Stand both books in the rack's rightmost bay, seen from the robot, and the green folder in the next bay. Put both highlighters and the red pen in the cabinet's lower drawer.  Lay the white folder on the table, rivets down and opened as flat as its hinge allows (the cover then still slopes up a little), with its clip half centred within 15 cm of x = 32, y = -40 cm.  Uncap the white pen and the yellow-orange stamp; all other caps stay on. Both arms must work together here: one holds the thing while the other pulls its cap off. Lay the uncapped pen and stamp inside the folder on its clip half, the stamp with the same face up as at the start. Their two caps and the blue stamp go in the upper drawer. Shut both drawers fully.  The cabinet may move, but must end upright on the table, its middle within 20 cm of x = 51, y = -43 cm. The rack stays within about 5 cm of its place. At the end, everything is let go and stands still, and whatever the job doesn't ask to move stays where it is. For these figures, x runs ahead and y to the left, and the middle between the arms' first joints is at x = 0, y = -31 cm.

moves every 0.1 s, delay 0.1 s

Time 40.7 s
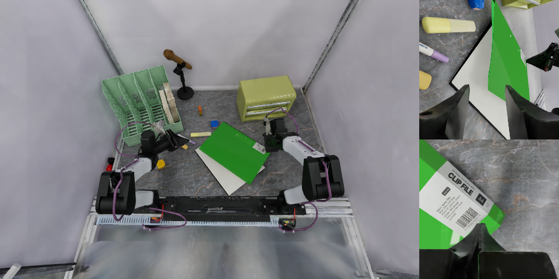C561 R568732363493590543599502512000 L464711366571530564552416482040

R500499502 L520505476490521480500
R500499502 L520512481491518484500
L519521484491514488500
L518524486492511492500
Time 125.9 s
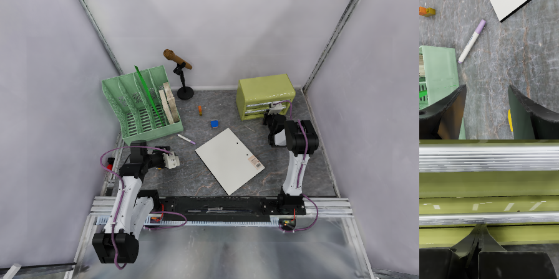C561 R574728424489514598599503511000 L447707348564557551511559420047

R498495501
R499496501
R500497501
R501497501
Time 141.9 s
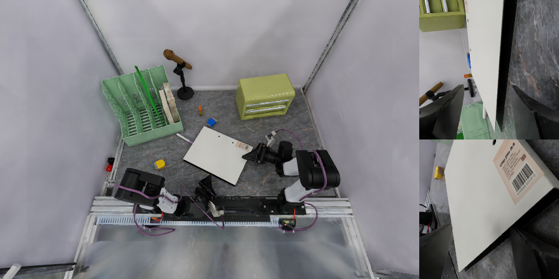C561 R538727352418528550545586526069 L494726320565531569483595473053

R503503503
R503502503
R503502503
R502502503
R502502503
R502502503
R502502503
R502502502
R502502502
R502502502
R502502502
R502501504507503495500
R503501506514504492500
R502502503515503491500
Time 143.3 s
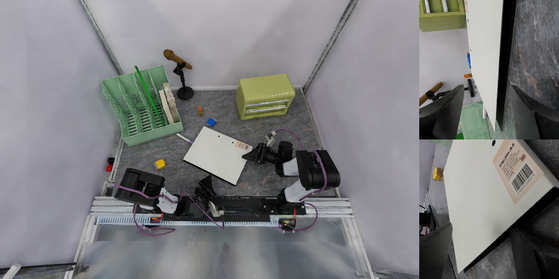C561 R538727352419528551547584527069 L494726320565531569483595473053

R500502500512502493500
R499503497508501494500
R498503495505500496500
R499503494503499497500
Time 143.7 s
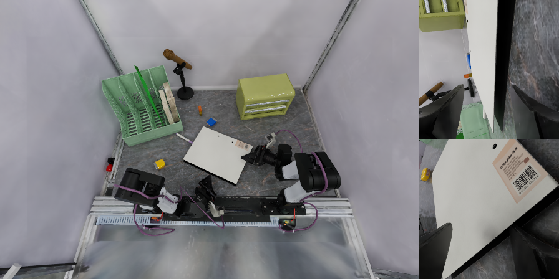C561 R538727353422527557553576536068 L494726320565531569483595473053

R499503495
R499503495
R499503495
R499502495497499501500
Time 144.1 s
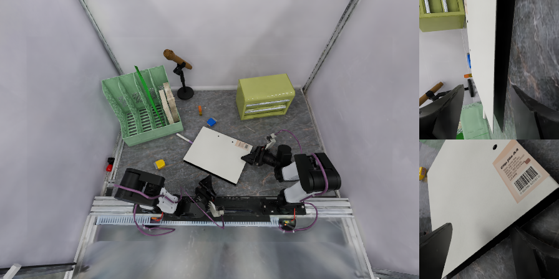C561 R538727353423527558555574539068 L494726320565531569483595473053

R499502495497499501500
R499502495497499501500
R499503495497499501500
R499502495497499501500
R498502495497499501500
R499502495497499501500
R498502495497498501500
R498502495497498501500
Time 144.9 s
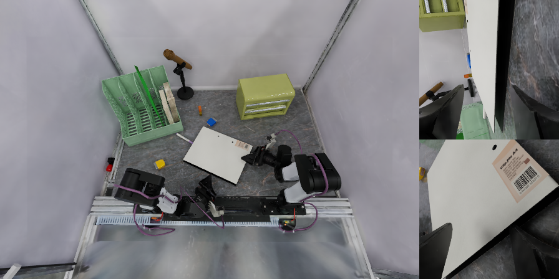C561 R538727352423527558556573539068 L494726320565531569483595473053

R498501496498498501500
R498501496498498501500
R498501496
R498501497
R499501497
R499501497
R499501497
R499501497
R499501497
R499501497
R499501498
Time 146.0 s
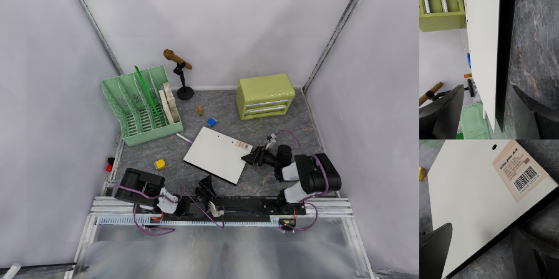C561 R538727352423527558556574539068 L494726320565531569483595473053

R499501498
R499501498
R499501498
R499501498
R499501498
R499501498
R499501499
R499501499 L510500507500502499500
R499501499 L520499513500503499500
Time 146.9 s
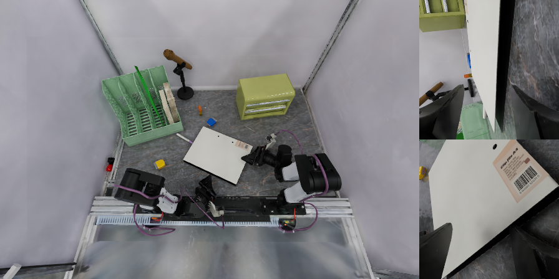C561 R538727352423527558555574539068 L494726320565532569482595473053

R499501499 L526500521500503498500
R499501499 L530497523500503496500
R499501499 L530496522500503496500
R499501499 L530495522500503496500
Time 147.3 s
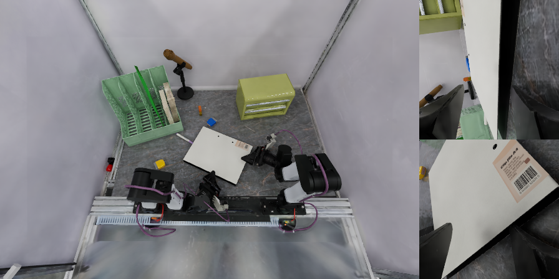C561 R538727352423527557555574539068 L498729328563533570480594473053

L528494523500502496500
L525495523500500496500
L518496516501501497500
L513496507501502498500
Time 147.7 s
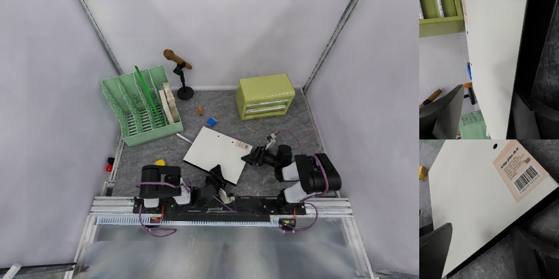C561 R538727352423527557555574539068 L505729335562533571481594472053

L508495502501503498500
L508487503502502497495
L509479506504502496495
L509470509504501494488
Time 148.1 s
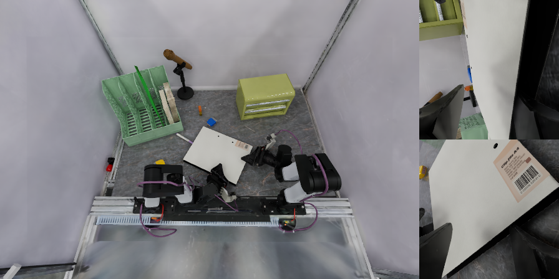C561 R538727352422527557555574539068 L506730336562534571479594473051

L510463511505500492491
L509465509504500491460
L508472506503500492460
L506482503502501494469
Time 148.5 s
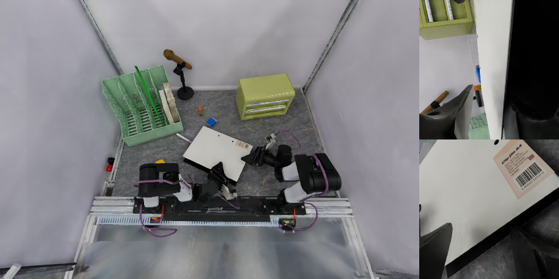C561 R537727352422527557554574539068 L508724339562530572482595476018

L505486501501501495500
L504492500500502498500
L504492500500502497500
L504492500500502498500
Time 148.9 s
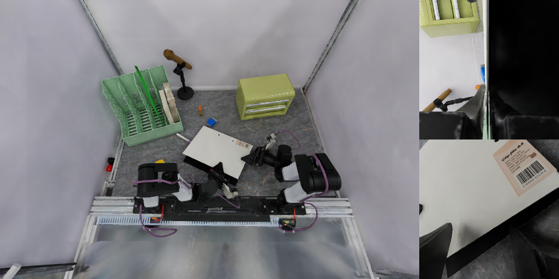C561 R537727352422527557554574539068 L508722339562528573484596477003

L503493500
L503495499
L503497499
L503499498
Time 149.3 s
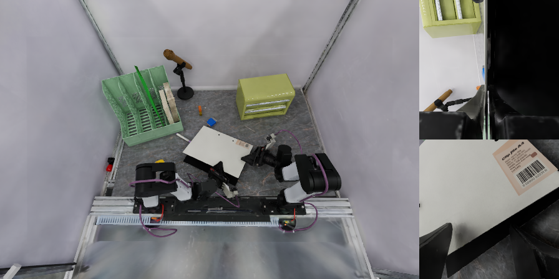C561 R537727352422527557554574539068 L508721340563527573485596477002

L502499498
L502499498
L502499499
L502499500
hold
hold
L502499499
L502499499
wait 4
R500501497484500507500
R500501494469498515500
R503498498459499520500
R505495501456500522500
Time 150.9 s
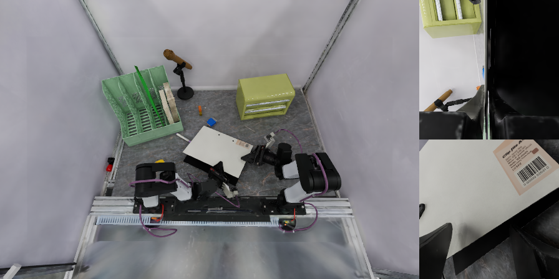C561 R537727352419529551548582530068 L508721340563527573485596477002

R507494504459500520500
R509493509464500518500
R513492508476500513500 L498500501
R518490507487501509500 L497500501
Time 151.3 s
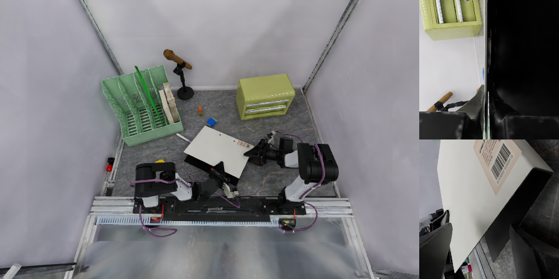C561 R539727352413532537530595489068 L509720340564527572485596477002

R521488504498502504500 L497500501
R523489504504502501500 L495500502
R525496506503504496500 L495500502
R527501508500507492500 L495501502
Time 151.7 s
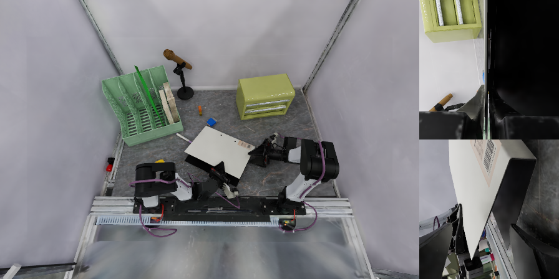C561 R544725351410528533522595478068 L510720339565527571485596477002

R526489509506510482500 L495500502
R525476508513512473500 L495500502
R524464509520513466496 L495500502
R525457512526513463500 L496500502
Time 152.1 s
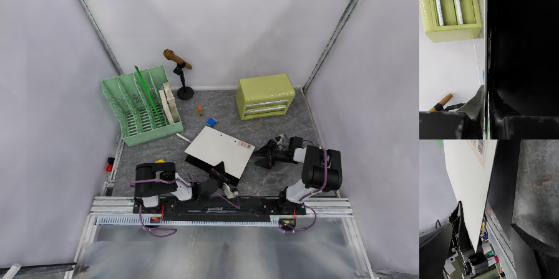C561 R548722348416539538530591473069 L510720339565527571485596477002

R526460514525514464494 L494509500498498503498
R527461516523515465500 L492517498496499507498
R523453520526512469495 L492502500493499503498
R518444523529510472500 L493487502490499500498
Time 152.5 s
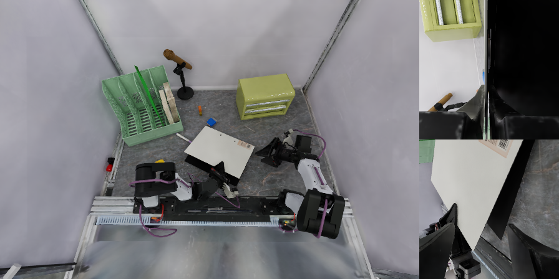C561 R552711346434554552554583483063 L510720339565527571485596477002

R515454524526507479500 L494473503486499496498
R514465524521506485500 L498465504485500493498
R514476524517505490500 L502461505484501491498
R512477525516504492500 L504461503482502491498
